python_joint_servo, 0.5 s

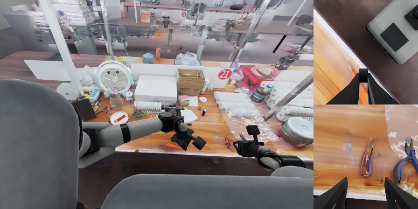R joints 45 46 36 -131 39 43 -11, 389 -390 94, 68 2 -73, 5 -100 1, 50. L joints -27 19 -65 -97 -36 16 -74, 366 -99 88, -23 -26 -94, -73 68 -2, 10. Torso joints 700. Base. Camera 69 61 689, 70 -2 -71, 1 -100 4
right.servo_j([0.778, 0.800, 0.621, -2.284, 0.680, 0.746, -0.186])
right.gripper.move(0.050)
left.servo_j([-0.474, 0.339, -1.143, -1.697, -0.635, 0.285, -1.284])
left.gripper.move(0.010)
torso.move(0.700)
base.move(0.000, 0.000, 0.000)

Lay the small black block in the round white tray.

left.servo_j([-0.394, 0.847, -1.060, -2.137, -0.436, 0.579, -1.057])
left.gripper.move(0.000)
